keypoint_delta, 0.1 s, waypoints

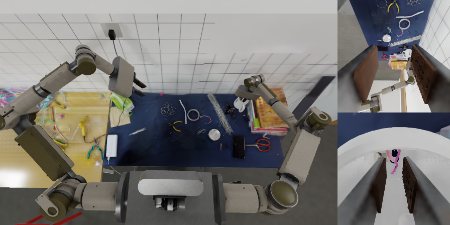R 512 1189 556, 0 100 1, 96 0 -27, 18. L -129 736 400, 53 85 -1, 2 0 100, 36. Camera 1260, -1 93 37, 100 1 0

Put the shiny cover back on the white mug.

R500470500504500499496500501 L500500501500500503499500494
